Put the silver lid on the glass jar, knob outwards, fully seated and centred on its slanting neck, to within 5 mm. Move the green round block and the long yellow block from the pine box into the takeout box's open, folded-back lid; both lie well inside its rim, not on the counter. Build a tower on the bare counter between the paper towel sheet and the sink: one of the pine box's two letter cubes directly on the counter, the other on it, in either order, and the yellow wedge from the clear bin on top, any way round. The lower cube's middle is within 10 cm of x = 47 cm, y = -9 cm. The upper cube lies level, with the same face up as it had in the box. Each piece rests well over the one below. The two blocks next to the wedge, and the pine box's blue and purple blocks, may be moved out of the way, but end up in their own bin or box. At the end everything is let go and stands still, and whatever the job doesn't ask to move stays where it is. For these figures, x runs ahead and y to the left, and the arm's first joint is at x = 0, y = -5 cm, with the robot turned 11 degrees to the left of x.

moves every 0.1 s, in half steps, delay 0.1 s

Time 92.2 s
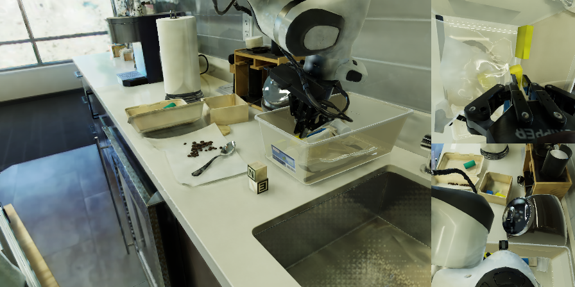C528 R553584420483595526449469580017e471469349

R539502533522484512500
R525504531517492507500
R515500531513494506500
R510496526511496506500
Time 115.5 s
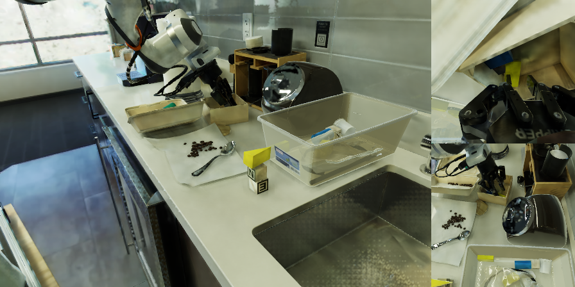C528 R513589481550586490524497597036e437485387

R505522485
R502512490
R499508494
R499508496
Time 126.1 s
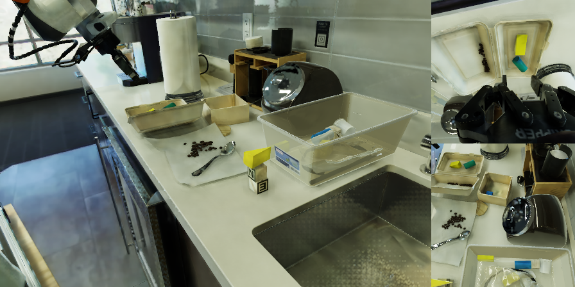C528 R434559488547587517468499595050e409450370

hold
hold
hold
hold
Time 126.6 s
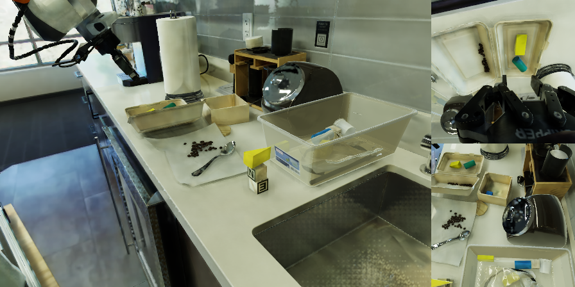C528 R434559488547587517468499595050e409450370

done
